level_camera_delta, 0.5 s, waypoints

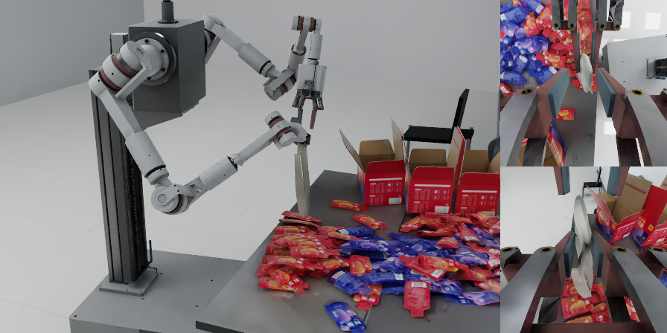R 167 552 1743, 33 47 82, 93 0 -37, 18. L 180 497 1763, -11 96 -25, -93 -1 37, 34. Base. Camera 868, 0 34 94, 100 0 0

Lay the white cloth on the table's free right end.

R502497499500500499482 L500498499500500500501 B500500500
